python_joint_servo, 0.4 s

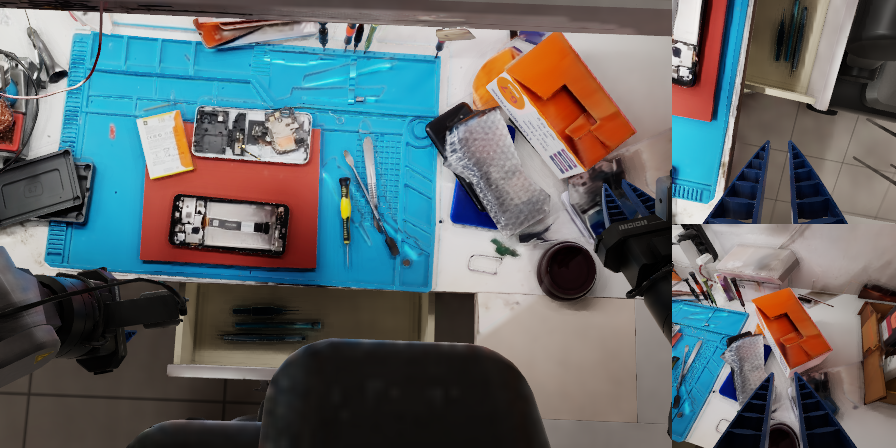R joints 20 -25 -27 -140 126 -67 75, 342 -312 208, 76 21 -62, 25 -97 -3, 19. L joints -8 89 -45 -134 -119 -49 -65, 174 280 66, 3 -21 -98, -98 -22 1, 18. Camera 138 7 1120, 17 1 -99, 4 -100 0
right.servo_j([0.341, -0.444, -0.479, -2.446, 2.203, -1.178, 1.313])
right.gripper.move(0.019)
left.servo_j([-0.144, 1.561, -0.786, -2.341, -2.078, -0.855, -1.128])
left.gripper.move(0.018)

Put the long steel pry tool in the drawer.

right.servo_j([0.185, -0.401, -0.125, -2.324, 2.455, -1.241, 1.468])
